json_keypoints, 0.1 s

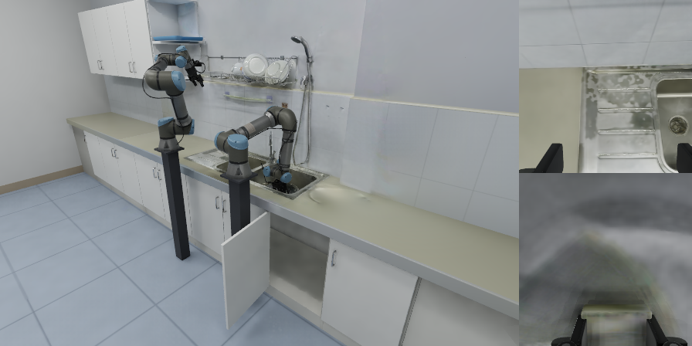R 480 -343 550, 0 0 -100, -21 98 0, 47. L 380 439 1341, 48 0 -88, -1 -100 0, 87. Camera -1088 -1492 1600, 69 61 -39, 66 -75 0
{"right": {"points": [480.4, -342.6, 670.3, 487.3, -375.9, 550.4, 473.1, -309.9, 550.3]}, "left": {"points": [322.1, 438.9, 1446.6, 379.4, 385.3, 1341.2, 380.2, 492.4, 1341.6]}}

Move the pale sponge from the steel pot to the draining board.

{"right": {"points": [481.4, -339.1, 677.1, 484.1, -353.0, 557.1, 478.2, -325.8, 557.0]}}
